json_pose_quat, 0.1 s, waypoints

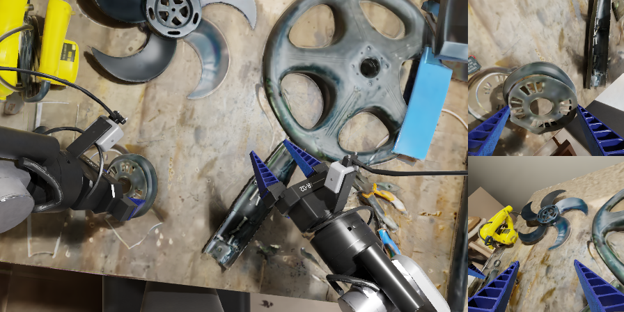R 327 -170 183, 80 47 -37, 27 -83 -48, 81. L 265 87 122, -5 -49 -87, -54 -72 44, 94. Camera 297 3 861, 3 -16 -99, -1 -99 16
{"right": {"position": [0.327, -0.170, 0.183], "rotation": [0.288, -0.829, 0.005, -0.480], "gripper": 0.081}, "left": {"position": [0.265, 0.087, 0.122], "rotation": [0.251, 0.926, -0.280, 0.046], "gripper": 0.094}}

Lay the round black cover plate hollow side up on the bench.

{"right": {"position": [0.325, -0.154, 0.192], "rotation": [0.353, -0.827, 0.016, -0.437], "gripper": 0.074}, "left": {"position": [0.277, 0.079, 0.132], "rotation": [0.291, 0.918, -0.263, 0.051], "gripper": 0.053}}
